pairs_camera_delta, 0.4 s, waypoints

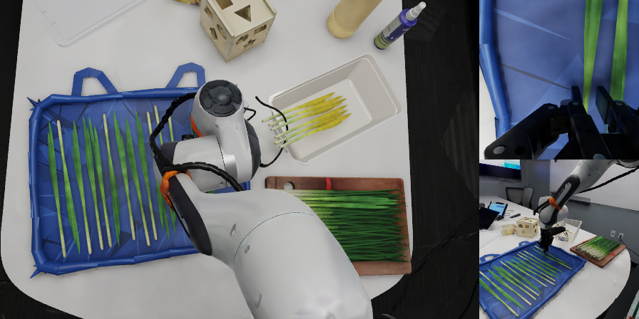R -83 -34 843, -15 19 97, -98 9 -17, 22. Camera 853, 15 -17 -97

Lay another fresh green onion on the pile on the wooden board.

position x=-3 y=-5 z=+10 rotation rx=+0.8 ry=-0.2 rz=+0.1 grip=-1
